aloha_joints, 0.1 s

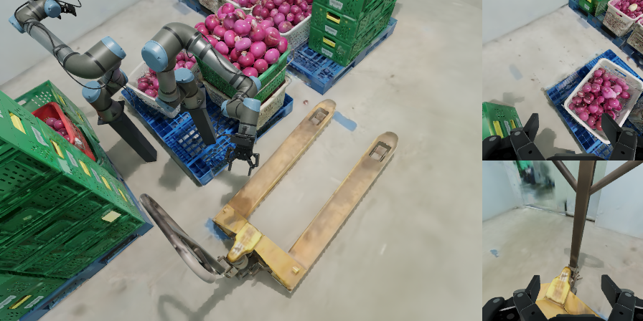R joints -219 -109 -103 -35 36 63, -664 -539 770, -78 34 -52, 40 91 -1, 88. L joints -45 -54 -109 -85 71 40, 376 330 940, 50 0 -87, 1 -100 0, 88. Camera -1166 -642 1894, 45 7 -89, -9 -99 -12
[-0.793, -0.937, -1.904, -1.488, 1.243, 0.695, 1.00, -3.817, -1.902, -1.794, -0.608, 0.634, 1.099, 1.00]

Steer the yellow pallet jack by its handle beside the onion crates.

[-0.793, -0.937, -1.904, -1.488, 1.243, 0.695, 1.00, -3.915, -2.128, -1.537, -0.721, 0.602, 1.207, 1.00]
